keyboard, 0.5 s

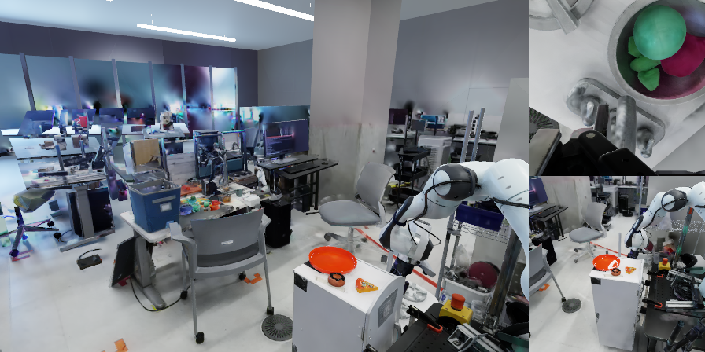R 559 821 1075, -21 98 3, -17 0 -99, 73. Camera 626, 0 27 96, 100 0 0

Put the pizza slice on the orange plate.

> a29 r115 s6 k1 e8 l3
